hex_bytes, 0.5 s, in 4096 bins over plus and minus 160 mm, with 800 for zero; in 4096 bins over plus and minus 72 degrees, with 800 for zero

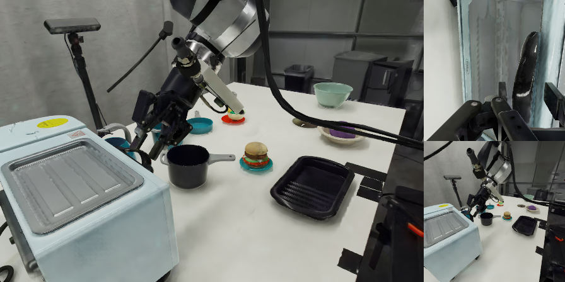R -132 239 431, -50 69 -52, -48 -73 -49, 44. Camera 435, -1 46 89, 100 3 0

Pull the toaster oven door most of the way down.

7FF7FF7FE800800800800
